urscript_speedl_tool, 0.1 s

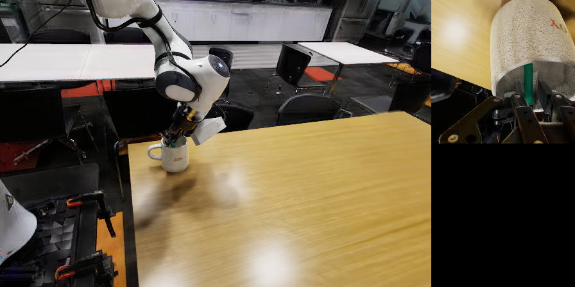R -112 486 665, -39 88 27, -58 -2 -81, 24. Camera 579, 5 59 81, 100 -9 0

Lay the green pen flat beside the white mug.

speedl(in_tool([0.003, -0.002, -0.002, 0.00, 0.00, 0.00]), a=5)
rq_move(185)
